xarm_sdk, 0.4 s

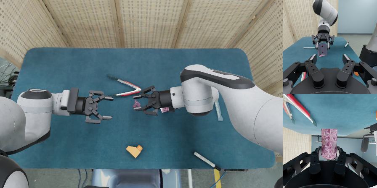R 484 23 158, -11 94 -31, -99 -12 -4, 44. L 444 137 182, 6 -97 -25, -100 -6 0, 74. Camera 248 2 856, 37 1 -93, 6 -100 2
right.set_servo_cartesian([483.9, 23.2, 158.2, -172.6, 71.7, -75.9])
right.set_gripper_position(436)
left.set_servo_cartesian([443.5, 136.6, 182.2, 179.1, -75.8, -85.6])
left.set_gripper_position(738)

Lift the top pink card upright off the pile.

right.set_servo_cartesian([478.8, 54.5, 181.9, -177.8, 88.2, -83.4])
right.set_gripper_position(439)
left.set_servo_cartesian([473.3, 105.5, 152.3, 156.8, -89.5, -62.8])
left.set_gripper_position(740)
